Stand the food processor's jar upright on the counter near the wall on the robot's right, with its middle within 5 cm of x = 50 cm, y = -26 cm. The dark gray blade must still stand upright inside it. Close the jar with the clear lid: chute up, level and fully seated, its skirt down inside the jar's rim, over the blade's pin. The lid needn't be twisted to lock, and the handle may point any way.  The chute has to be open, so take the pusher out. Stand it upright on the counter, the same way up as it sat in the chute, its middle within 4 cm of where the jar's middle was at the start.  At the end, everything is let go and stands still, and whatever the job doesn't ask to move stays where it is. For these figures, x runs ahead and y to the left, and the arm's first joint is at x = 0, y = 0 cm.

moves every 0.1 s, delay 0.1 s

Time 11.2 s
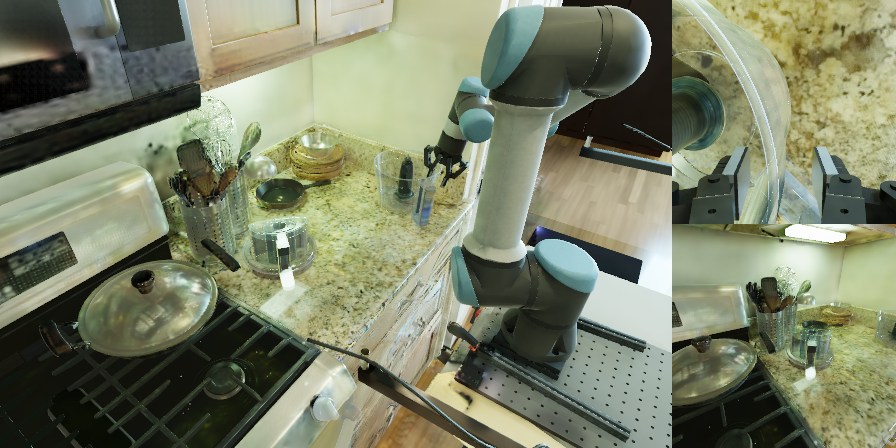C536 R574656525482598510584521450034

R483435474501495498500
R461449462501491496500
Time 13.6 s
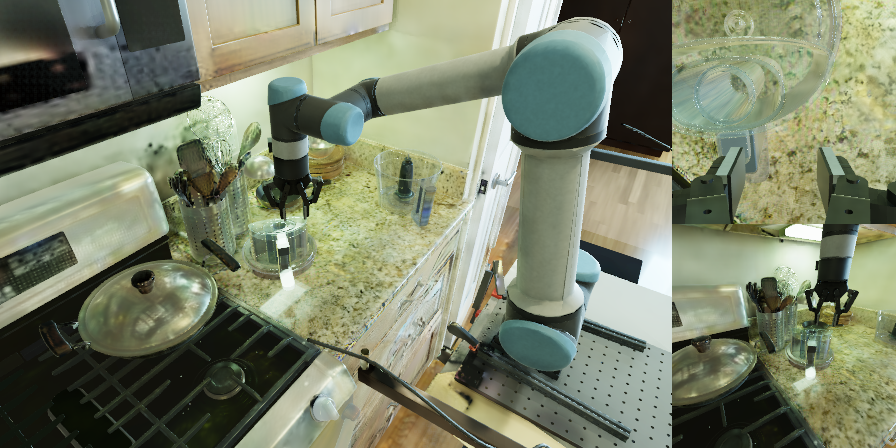C536 R471638450500600500598500519039

R480499488500496500500
R489499494
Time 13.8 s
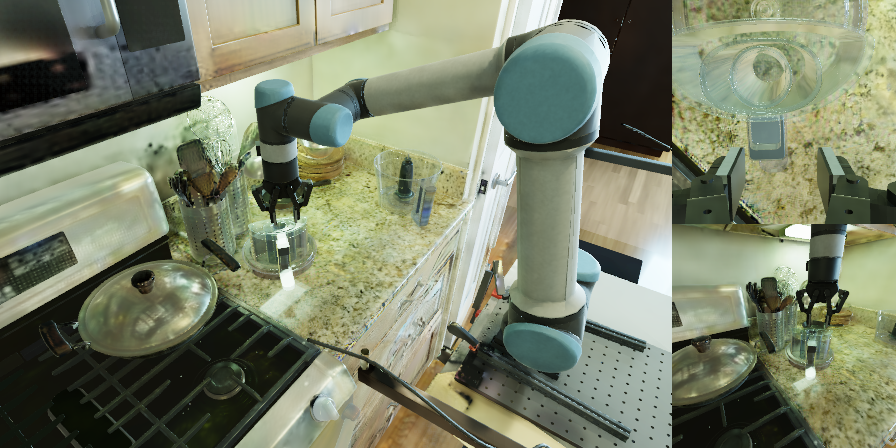C536 R468638448500600500598500521039

R494499497
R496499499
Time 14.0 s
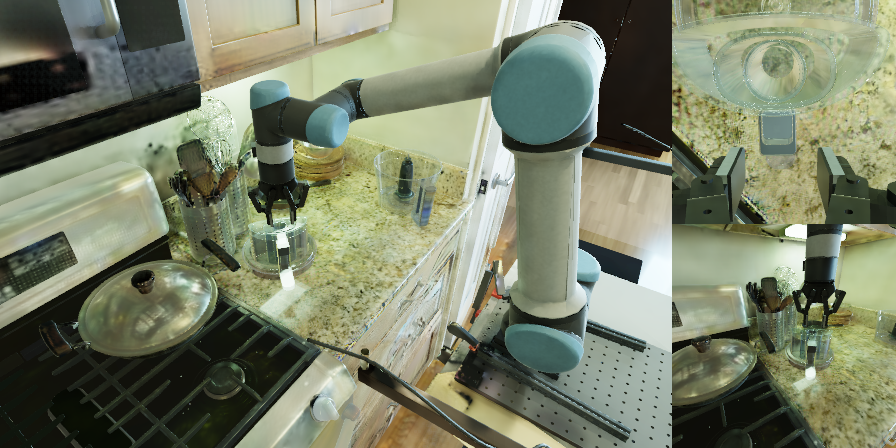C536 R467638447500600500598500522039

R497499500
R498499501
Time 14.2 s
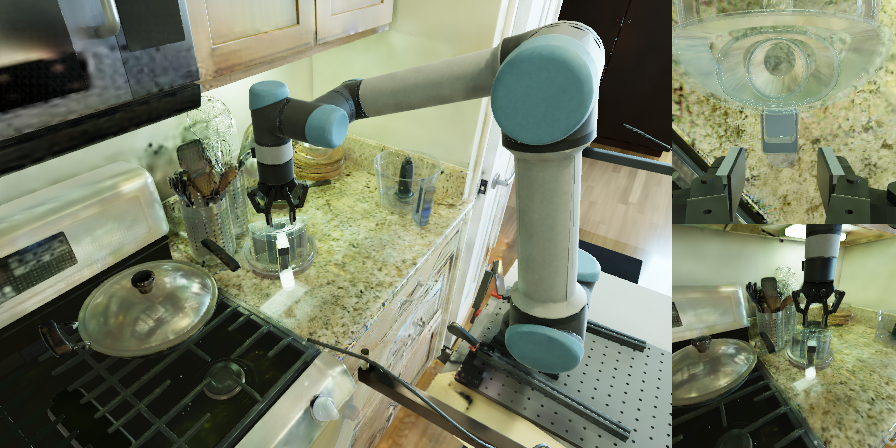C536 R466638447500600500597500522039

R498499501
hold
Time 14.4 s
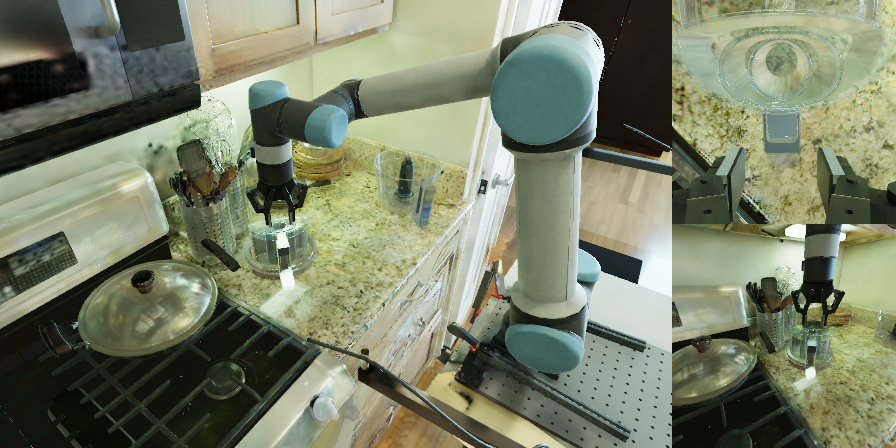C536 R466637447500600500597500522039

hold
hold
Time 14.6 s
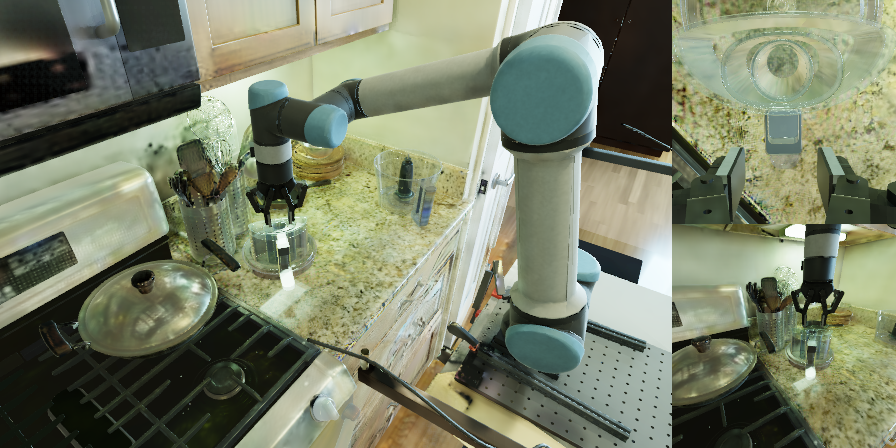C536 R466637447500600500597500522039

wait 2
R501507501
R501513502499499499500
R501524503
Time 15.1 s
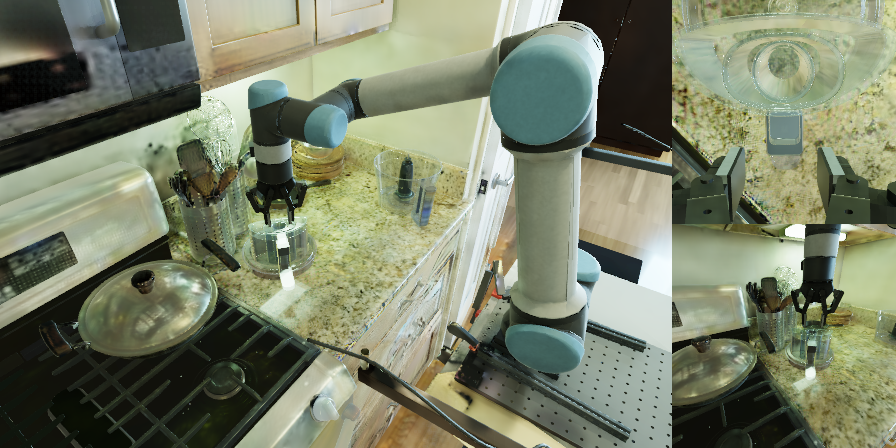C536 R466638447500600500597500523039

R501532503499498499500
R501534503
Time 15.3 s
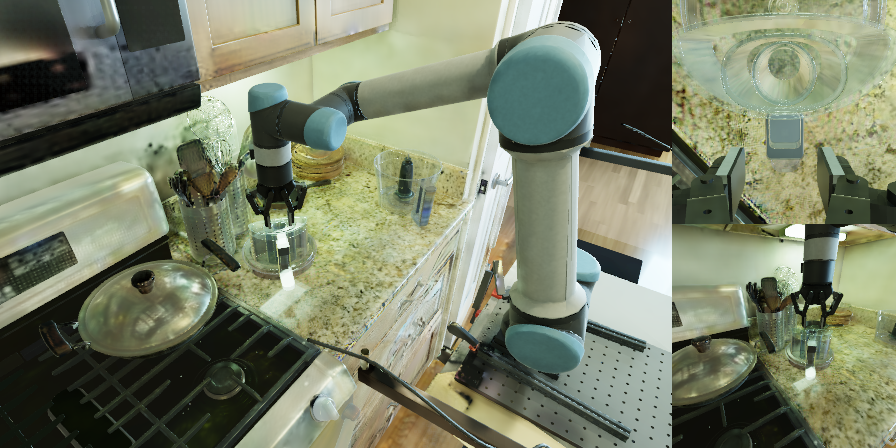C536 R466640447500600500597500523039

R501533502
R502528501
